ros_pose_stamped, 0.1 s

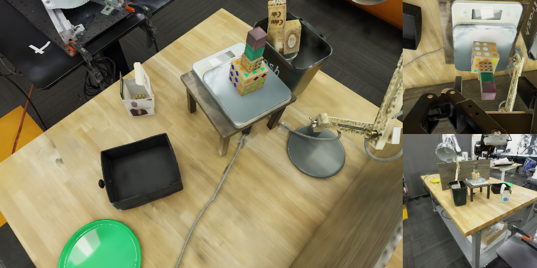R 598 31 348, 43 -13 -89, 29 96 0, 70. Camera 852 -312 618, -30 34 -89, 75 66 0
pose: {position: {x: 0.5979, y: 0.0315, z: 0.3483}, orientation: {x: 0.143, y: 0.963, z: -0.036, w: 0.228}}
gripper: {position: 0.0702}

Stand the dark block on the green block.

finished: true
